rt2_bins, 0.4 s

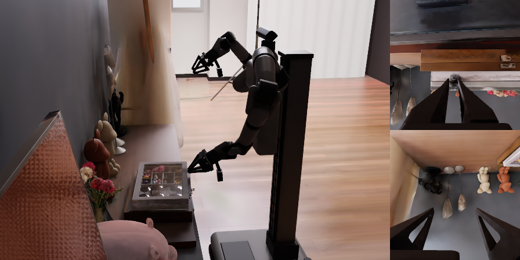R 280 -253 399, 78 0 -62, 2 100 2, 89. L 341 194 72, 85 -6 -53, 7 100 0, 19. Camera 482 1800 838, -9 -93 -34, -100 10 0

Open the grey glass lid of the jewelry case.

0 128 128 128 128 128 128 2 128 129 128 128 128 128 236
